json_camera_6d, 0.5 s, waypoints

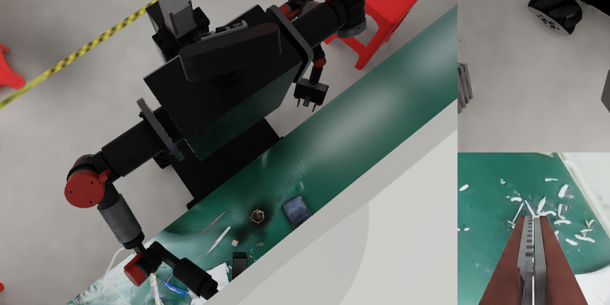R 32 404 1030, 0 17 99, -2 99 -17, 1. L 384 -228 1487, 3 50 86, -91 -35 24, 70. Base. Head -18 52. Camera 1104, 0 -17 -98
{"right": {"position": [0.032, 0.404, 1.030], "rotation": [1.000, 0.019, -0.004, -0.019, 0.986, -0.167], "gripper": 0.001}, "left": {"position": [0.384, -0.228, 1.487], "rotation": [-0.419, 0.792, -0.444, -0.907, -0.348, 0.235], "gripper": 0.070}, "base": [0.000, 0.000, 0.000], "head": [-0.313, 0.907]}

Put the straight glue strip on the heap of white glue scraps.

{"right": {"position": [0.033, 0.405, 1.031], "rotation": [1.000, 0.019, -0.006, -0.019, 0.985, -0.169], "gripper": 0.022}, "left": {"position": [0.384, -0.228, 1.487], "rotation": [-0.419, 0.792, -0.445, -0.908, -0.348, 0.235], "gripper": 0.070}, "base": [0.000, 0.000, 0.000], "head": [-0.313, 0.905]}
